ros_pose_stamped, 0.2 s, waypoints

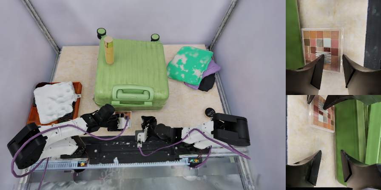R 141 -39 68, 50 77 -39, 65 -4 76, 46. L 147 95 26, 17 -62 -76, -97 2 -23, 41. Camera -150 -17 956, 46 -3 -89, -3 -100 1
right_pose: {position: {x: 0.1413, y: -0.0391, z: 0.0685}, orientation: {x: -0.462, y: -0.694, z: -0.551, w: 0.010}}
right_gripper: {position: 0.0464}
left_pose: {position: {x: 0.1474, y: 0.0953, z: 0.0265}, orientation: {x: 0.630, y: -0.696, z: 0.306, w: 0.156}}
left_gripper: {position: 0.0414}

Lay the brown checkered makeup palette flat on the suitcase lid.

right_pose: {position: {x: 0.1490, y: -0.0192, z: 0.0803}, orientation: {x: -0.390, y: -0.703, z: -0.593, w: -0.041}}
right_gripper: {position: 0.0457}
left_pose: {position: {x: 0.1644, y: 0.0903, z: 0.0533}, orientation: {x: 0.630, y: -0.686, z: 0.333, w: 0.147}}
left_gripper: {position: 0.0355}
